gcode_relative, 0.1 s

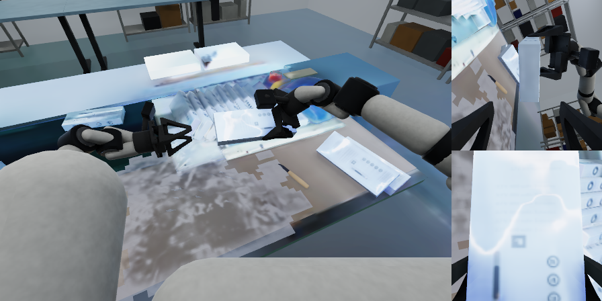R 556 -39 173, 21 61 -76, 91 17 39, 88. L 512 168 172, 29 -96 -3, -37 -14 92, 62. Base. Camera 63 61 575, 69 1 -72, 0 -100 -1

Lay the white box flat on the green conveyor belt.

T1 G91 G1 X1.1 Y2.6 Z-0.2 A0.0 B0.1 C0.7 S70.6
T2 G91 G1 X0.8 Y-3.3 Z1.0 A-0.3 B-0.1 C-0.3 S62.8
